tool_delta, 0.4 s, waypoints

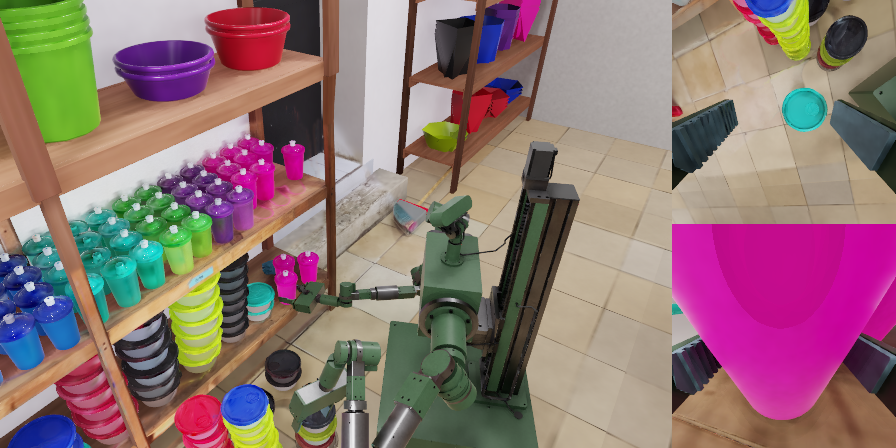R -214 1495 1654, -91 15 39, 40 0 92, 86. L -65 1150 794, -27 96 6, 78 18 60, 86. Base. Head -33 28. Camera 1535, 0 56 83, 100 0 0

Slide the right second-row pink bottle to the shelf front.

R512499452498501500500 L500500500 B500500500 E500500
